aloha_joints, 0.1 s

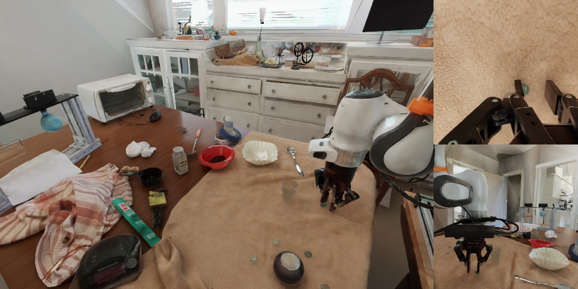R joints 5 6 -10 -165 -3 169 -55, 340 -32 29, -1 -1 -100, -78 62 0, 32. Camera 387 525 529, 45 -72 -52, -86 -52 -3
[0.081, 0.099, -0.181, -2.880, -0.047, 2.958, -0.957, 0.36]

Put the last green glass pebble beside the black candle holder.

[0.056, 0.139, -0.155, -2.853, 0.000, 2.981, -1.005, 0.37]
